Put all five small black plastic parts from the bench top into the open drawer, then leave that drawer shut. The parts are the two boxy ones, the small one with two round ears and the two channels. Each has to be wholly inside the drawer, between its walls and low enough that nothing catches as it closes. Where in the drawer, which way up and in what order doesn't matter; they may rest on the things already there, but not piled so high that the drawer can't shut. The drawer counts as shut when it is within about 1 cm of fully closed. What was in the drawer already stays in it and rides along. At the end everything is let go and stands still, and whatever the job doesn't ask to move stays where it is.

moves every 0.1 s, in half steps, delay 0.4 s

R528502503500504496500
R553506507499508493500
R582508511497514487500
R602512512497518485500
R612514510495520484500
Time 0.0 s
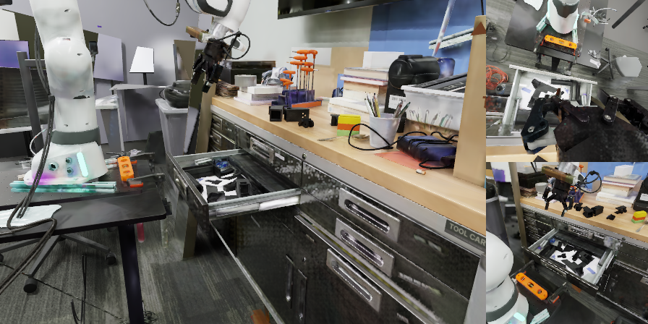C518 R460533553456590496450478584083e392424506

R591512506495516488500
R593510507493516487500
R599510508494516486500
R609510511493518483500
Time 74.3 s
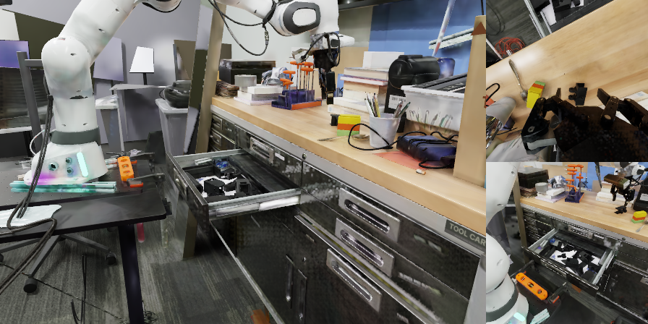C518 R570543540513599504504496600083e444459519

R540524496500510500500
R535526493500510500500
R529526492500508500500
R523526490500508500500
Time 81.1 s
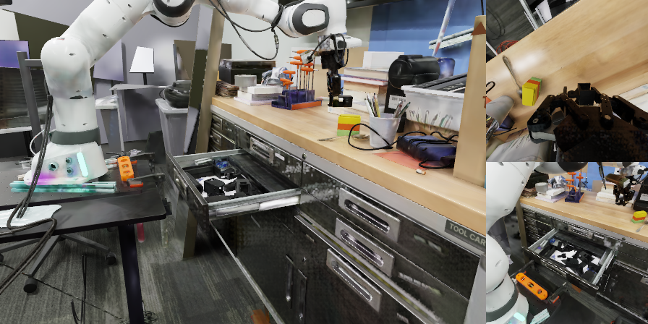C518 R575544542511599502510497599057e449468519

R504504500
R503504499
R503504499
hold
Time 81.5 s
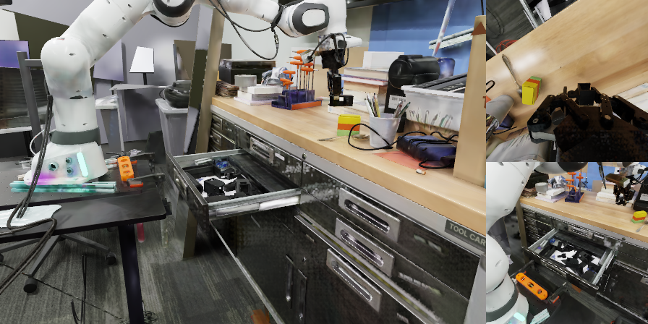C518 R576544542512599502509497599057e449468519

hold
hold
hold
hold
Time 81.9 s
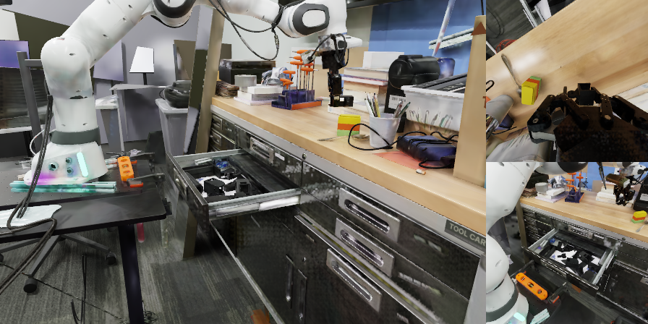C518 R576544542512599502509497600057e450468520

R476500503502496501490
R450502506502494501490
R419502508502490501490
R391498511501486503490
R368492511500484504490
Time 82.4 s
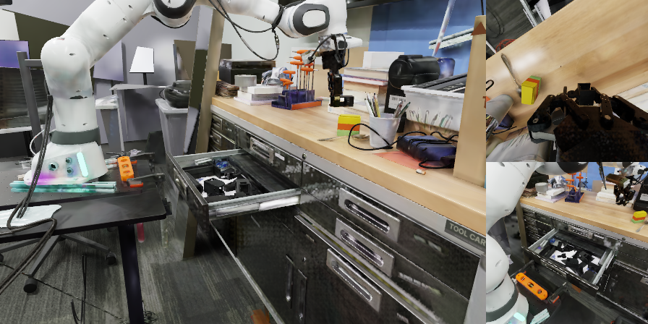C518 R576544542512599502509497600057e449467520

R355490511502482505490
R350490508502482505490
R349492506503480504490
R373494502501484503490
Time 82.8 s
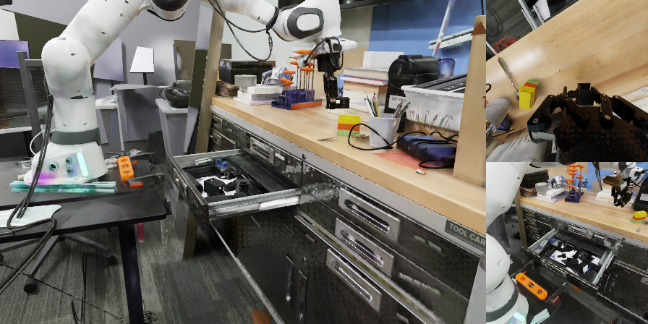C518 R572546544514599502508497600057e446462520

R375498503501484503490
R373500507501482503490
R366502508502480501490
R386500507502484501490
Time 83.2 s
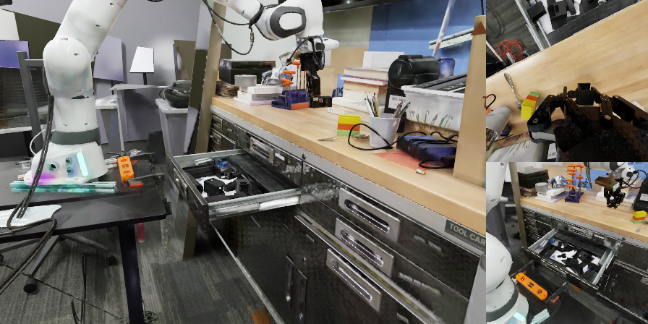C518 R556545546513599503502497600057e435449520

R384500508504484502490
R381502509504482502490
R372506509502480501490
R393504508502482501490
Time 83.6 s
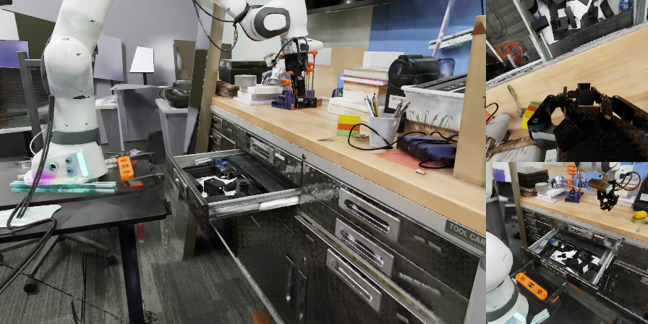C518 R544547547512599503498498600057e427441518

R388506508502482501490
R385510509503482499490
R378516509503482499490
R396510505503484499490
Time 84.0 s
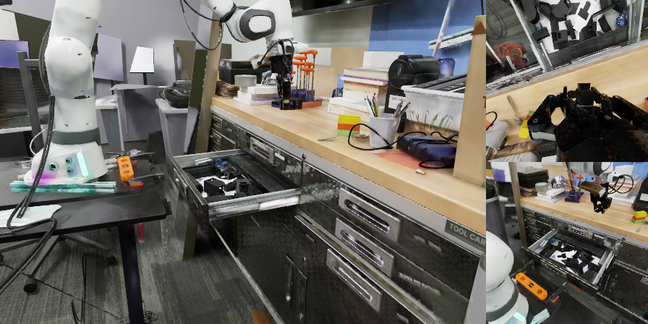C518 R532548549511599504493497600057e420436516

R393514506500482500490
R392518505501482498490
R384524508501480498490
R401518505503484499490
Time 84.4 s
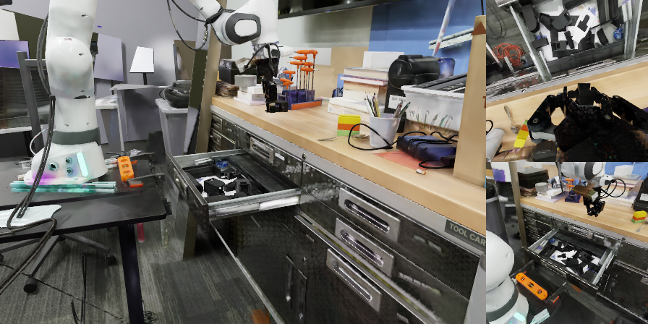C518 R520551550511599505488497599057e413432514

R401522505502484501490
R400526503503482499490
R393534506501482498490
R409526503501484498490
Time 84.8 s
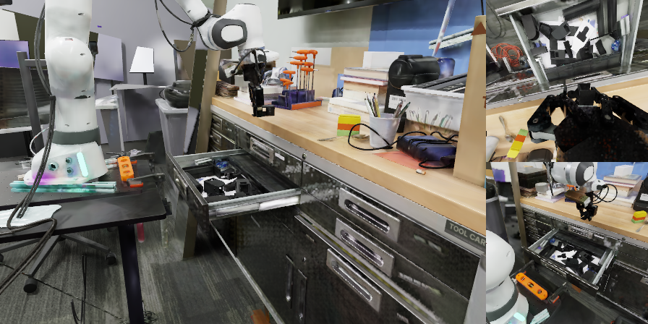C518 R509556552511599505483497599057e408430513

R409530503501484498490
R409534503503484499490
R402544503501482498490
R418532503500484500490
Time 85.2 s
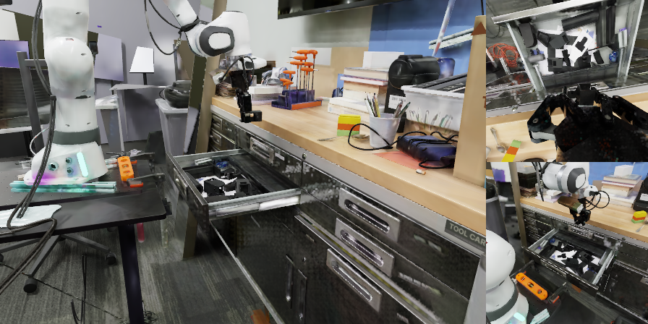C518 R499561553510599506478497598057e405428512

R418538503502484501490
R420542502503484499490
R413554503503482499490
R428544501503484499490
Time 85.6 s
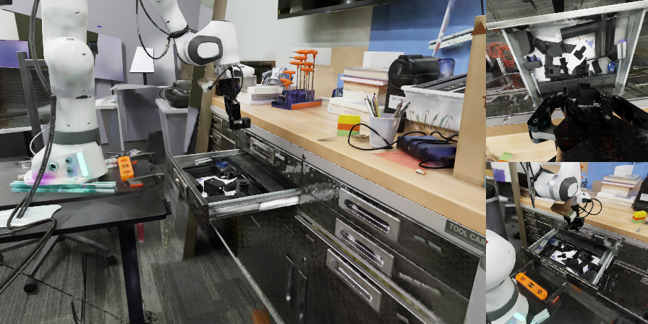C518 R489568554510599506474497596057e404428512

R430554505502486501490
R434562506502486501490
R431576507502484501490
R444562505500486500490
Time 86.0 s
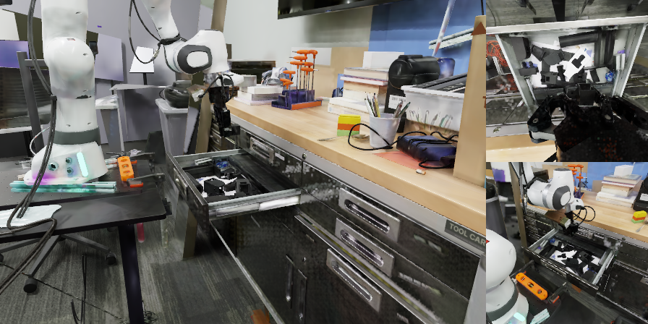C518 R481574555510599507469497595057e404428513

R446566504500486500490
R448570505500486500490
R443580507500484500490
R454564501499486502490
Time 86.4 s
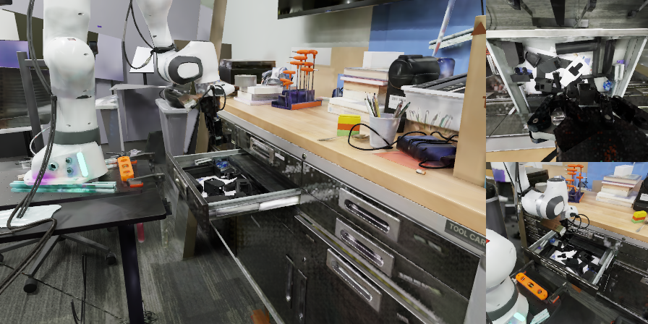C518 R473584557510599508464496593057e407430517

R456570498499488502490
R460572495500492500490
R462574496500492500490
R462568494500492500490
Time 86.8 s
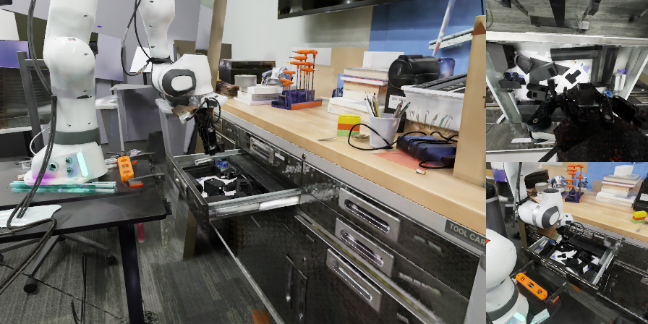C518 R467594559510599508459496591057e414434523

R471562494500494500490
R482552495
R489542495
R493536496
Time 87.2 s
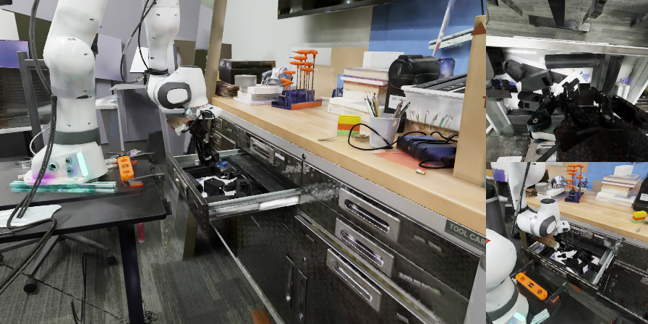C518 R462604559509599508457497590057e421440528

R493528496
R493524496
R491522495
R491516495
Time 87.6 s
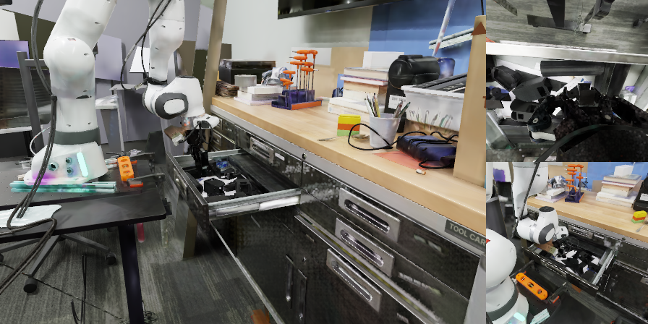C518 R461611558510599508457497590057e426446532

R488512494
R486508493
R485504490
R487502491
